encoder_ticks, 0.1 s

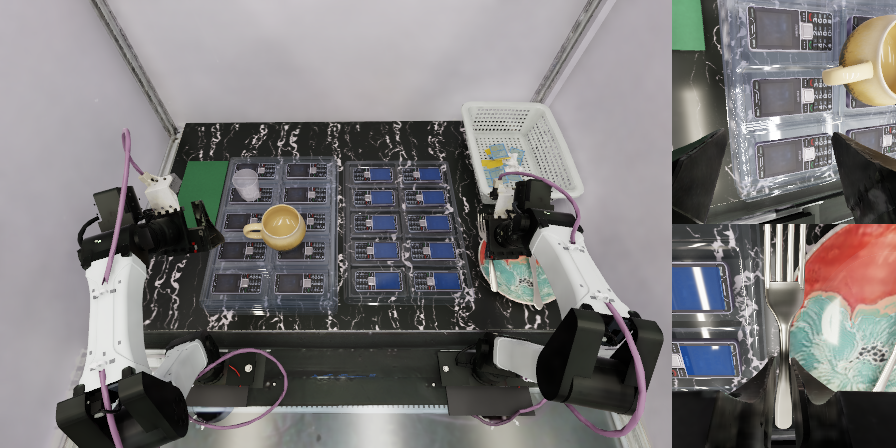R joints -10 72 48 -43 -4 -9, 246 -344 95, 41 0 -91, 0 -100 0, 9. L joints 21 58 52 -49 28 7, 242 316 180, 65 -27 -71, -4 -95 32, 84. Camera -122 9 856, 51 2 -86, 1 -100 -2
1931,2869,2597,1555,2003,1943,9,2288,2706,2641,1492,2371,2125,84

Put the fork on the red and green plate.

1825,2921,2625,1544,1978,1863,3,2288,2706,2641,1492,2371,2125,84
